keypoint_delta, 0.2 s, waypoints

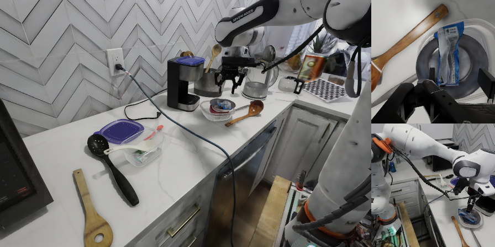R 215 335 844, 1 100 -3, -100 1 1, 59. Camera 478, 3 53 85, 100 -5 0

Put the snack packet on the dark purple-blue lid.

R505505499503501503494499504
